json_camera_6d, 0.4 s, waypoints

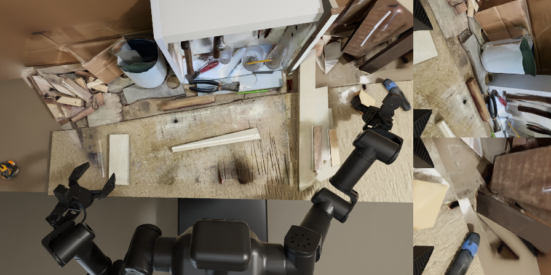R 717 -170 1109, 29 -59 75, 94 32 -10, 108. L -406 113 995, 33 -69 64, 93 36 -10, 108. Camera 1201, -7 -11 -99
{"right": {"position": [0.717, -0.170, 1.109], "rotation": [0.180, -0.739, -0.650, 0.941, 0.321, -0.104], "gripper": 0.108}, "left": {"position": [-0.406, 0.113, 0.995], "rotation": [0.161, -0.626, -0.763, 0.929, 0.357, -0.096], "gripper": 0.108}}

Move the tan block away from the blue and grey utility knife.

{"right": {"position": [0.719, -0.164, 1.149], "rotation": [0.186, -0.742, -0.645, 0.939, 0.328, -0.107], "gripper": 0.108}, "left": {"position": [-0.406, 0.113, 0.995], "rotation": [0.161, -0.626, -0.763, 0.929, 0.357, -0.096], "gripper": 0.108}}
